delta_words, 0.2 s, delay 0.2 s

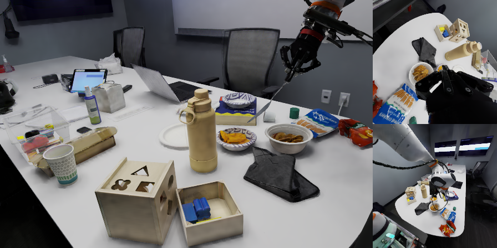R 294 231 754, -53 77 -36, -84 -45 29, 4. Camera 491, -4 43 90, 100 9 0

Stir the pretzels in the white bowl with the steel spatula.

R left 5 down 68 near 5 tipaway 13 ccw 8 tipleft 16 close 4
